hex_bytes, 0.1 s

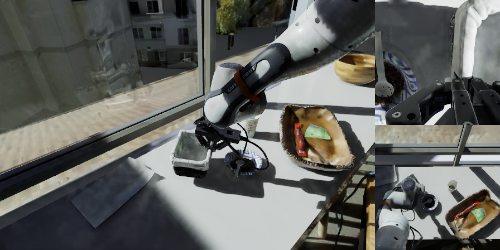R 55 541 619, -16 99 5, -96 -17 24, 7. Camera 648, -3 55 83, 100 5 0

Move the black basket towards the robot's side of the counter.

8057F9802800800800FFF
